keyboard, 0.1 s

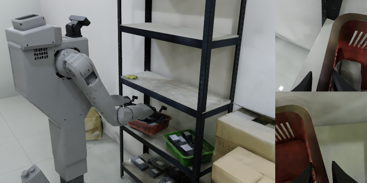R 210 988 1992, 64 68 37, 51 -1 -86, 28. L -23 988 2222, 35 69 64, 87 2 -50, 28. Base. Camera 1096, 0 34 94, 100 0 0

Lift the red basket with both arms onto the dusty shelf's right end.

R> a3 r7 s12 x28 L> a3 r6 s12 x28
